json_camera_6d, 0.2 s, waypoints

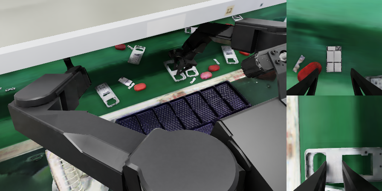R 161 -116 1011, -42 68 60, -37 -74 56, 26. L -293 -47 934, -29 15 94, 86 -40 33, 57. Camera 747, 0 -64 -77
{"right": {"position": [0.161, -0.116, 1.011], "rotation": [-0.826, -0.013, -0.564, -0.374, -0.737, 0.563], "gripper": 0.026}, "left": {"position": [-0.293, -0.047, 0.934], "rotation": [-0.421, -0.907, 0.009, 0.858, -0.395, 0.328], "gripper": 0.057}}

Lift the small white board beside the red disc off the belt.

{"right": {"position": [0.159, -0.104, 1.020], "rotation": [-0.833, 0.005, -0.553, -0.384, -0.725, 0.572], "gripper": 0.021}, "left": {"position": [-0.298, -0.050, 0.938], "rotation": [-0.428, -0.904, 0.002, 0.855, -0.404, 0.325], "gripper": 0.058}}
